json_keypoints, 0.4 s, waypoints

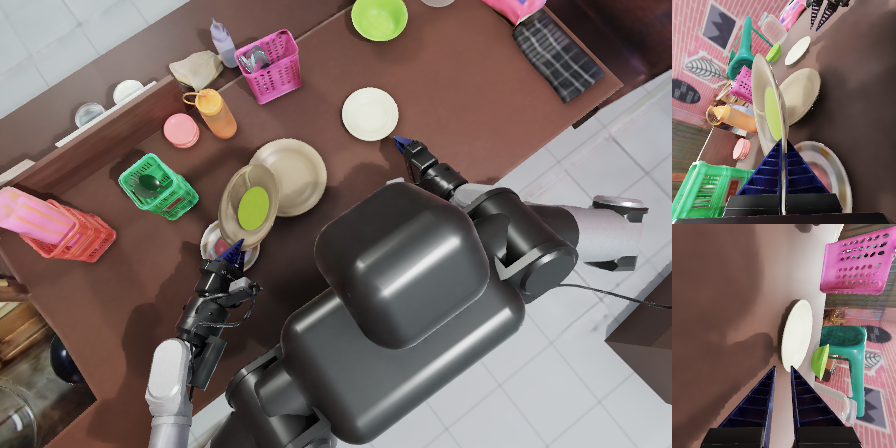R 300 -298 40, 86 3 -51, 51 2 86, 21. L 295 158 116, 51 -80 -32, -70 -16 -69, 5. Camera 84 47 1062, 13 -9 -99, -58 -81 0
{"right": {"points": [197.5, -301.5, 101.4, 290.0, -298.8, 22.4, 310.8, -297.9, 57.2]}, "left": {"points": [234.6, 253.9, 154.9, 286.5, 155.9, 107.2, 304.2, 160.0, 124.7]}}

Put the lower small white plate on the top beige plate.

{"right": {"points": [197.8, -301.5, 101.7, 290.3, -298.8, 22.6, 311.1, -297.9, 57.3]}, "left": {"points": [317.6, 187.9, 151.8, 347.6, 92.0, 85.4, 354.4, 84.3, 102.6]}}
